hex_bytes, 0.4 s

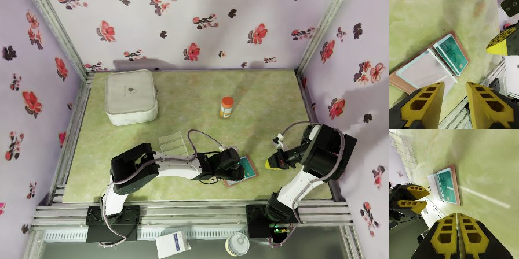R 308 918 355, -70 71 -10, 70 71 9, 0. L 173 917 326, 62 76 18, 77 -56 -30, 35. Camera 972, 0 87 50, 100 0 0

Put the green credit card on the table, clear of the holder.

800800800800800800FFF7947207617BC839B619CE
